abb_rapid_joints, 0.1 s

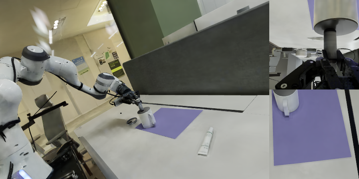R joints 62 59 -44 -99 -13 118 123, 581 50 158, -1 -85 -53, 100 0 -2, 22. Camera 180 -693 407, 48 86 -19, 77 -51 -39
MoveAbsJ [61.9,59.5,-44.4,-98.6,-13.3,117.9,123.0], vmax, fine, tool0;
g_MoveTo 21.6;

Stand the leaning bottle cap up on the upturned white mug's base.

MoveAbsJ [61.6,61.9,-44.3,-95.5,-13.8,116.3,123.8], vmax, fine, tool0;
g_MoveTo 0.0;
